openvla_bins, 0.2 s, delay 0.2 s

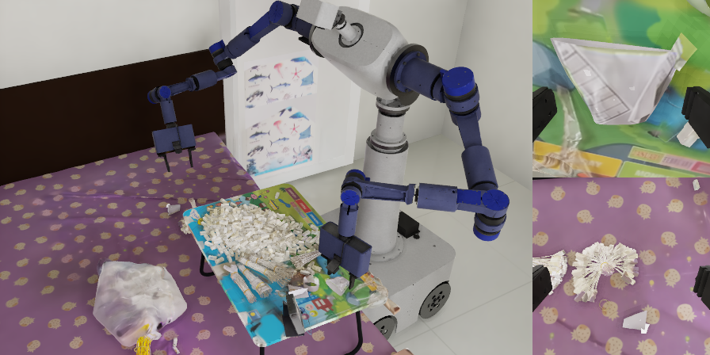R -327 -42 2160, 20 98 6, -93 21 -29, 82. L 210 281 1606, -2 83 56, -69 -42 60, 70. Camera 1452, 0 -83 -56

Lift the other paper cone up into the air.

128 128 128 128 128 128 254 128 132 130 128 128 128 200
